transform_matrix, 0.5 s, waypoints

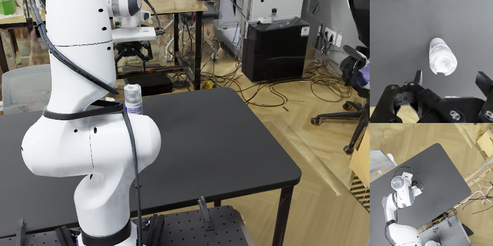R 596 -107 267, 0 0 -100, -2 100 0, 87. Camera -635 -54 836, 83 -16 -53, -19 -98 0
matrix: -1.000 -0.025 0.002 0.596 -0.025 1.000 0.000 -0.107 -0.002 0.000 -1.000 0.267; gripper: 0.087

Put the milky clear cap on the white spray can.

done
